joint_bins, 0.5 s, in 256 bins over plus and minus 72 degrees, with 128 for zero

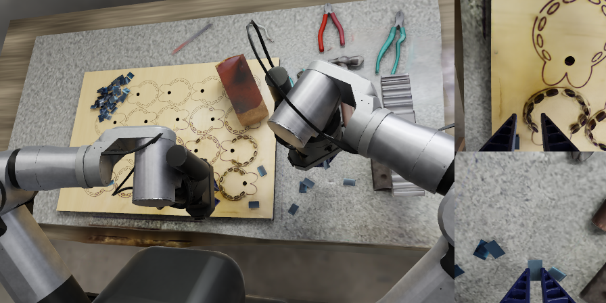R joints 66 -154 -90 -100 -113 84 -64, 362 -173 65, 0 0 -100, 53 -85 0, 12. L joints 59 159 91 -120 115 73 -92, 280 64 68, 1 0 -100, 99 14 1, 24. Camera 143 -203 870, 28 29 -92, 8 -96 -27

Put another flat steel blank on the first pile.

122 112 126 133 124 128 142 0 137 80 122 120 126 137 158 60
